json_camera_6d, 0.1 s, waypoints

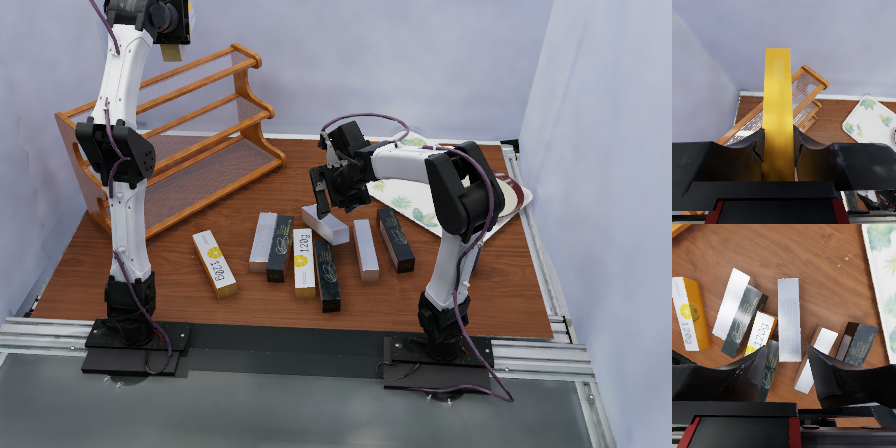R -8 -34 1347, -38 22 90, 89 -20 42, 66. L -346 -406 1287, -2 -30 95, 100 -1 2, 33. Camera 1005, 1 -74 -67
{"right": {"position": [-0.008, -0.034, 1.347], "rotation": [-0.272, -0.955, 0.117, 0.885, -0.200, 0.420], "gripper": 0.066}, "left": {"position": [-0.346, -0.406, 1.287], "rotation": [-0.002, -0.953, -0.304, 1.000, -0.007, 0.016], "gripper": 0.033}}

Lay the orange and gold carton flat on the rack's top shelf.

{"right": {"position": [-0.007, -0.032, 1.354], "rotation": [-0.274, -0.954, 0.124, 0.886, -0.201, 0.418], "gripper": 0.066}, "left": {"position": [-0.346, -0.404, 1.288], "rotation": [0.000, -0.954, -0.301, 1.000, -0.002, 0.009], "gripper": 0.000}}
